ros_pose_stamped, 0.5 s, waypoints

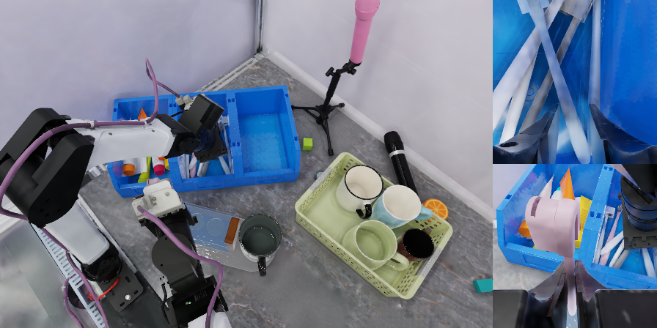R 196 287 181, 38 92 -7, 93 -38 3, 6. L 384 353 29, 50 24 -83, 79 -51 33, 23. Camera 145 -3 767, 32 33 -89, 73 -69 0
right_pose: {position: {x: 0.1963, y: 0.2870, z: 0.1811}, orientation: {x: -0.600, y: -0.416, z: -0.572, w: 0.374}}
right_gripper: {position: 0.0061}
left_pose: {position: {x: 0.3840, y: 0.3528, z: 0.0291}, orientation: {x: 0.820, y: 0.495, z: 0.286, w: 0.029}}
left_gripper: {position: 0.0232}

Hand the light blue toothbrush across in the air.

right_pose: {position: {x: 0.1904, y: 0.2855, z: 0.1407}, orientation: {x: -0.608, y: -0.429, z: -0.561, w: 0.363}}
right_gripper: {position: 0.0000}
left_pose: {position: {x: 0.3808, y: 0.3534, z: 0.0251}, orientation: {x: 0.822, y: 0.494, z: 0.283, w: 0.022}}
